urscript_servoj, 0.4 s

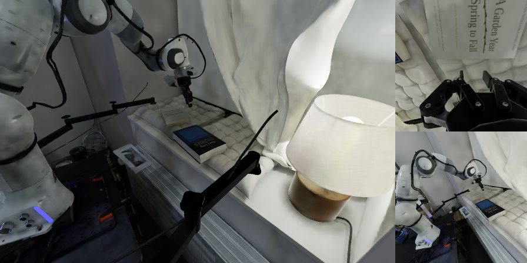R joints 29 40 -7 -87 -5 134 40, 686 278 139, 16 -5 -99, 24 97 -1, 46. Camera 205 -550 537, 47 71 -52, 84 -55 0
servoj([0.5043, 0.6999, -0.1143, -1.5152, -0.0823, 2.3332, 0.7000])
rq_move(121)

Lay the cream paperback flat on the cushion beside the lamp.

servoj([0.5020, 0.7944, -0.1139, -1.4852, -0.0811, 2.4039, 0.7075])
rq_move(120)
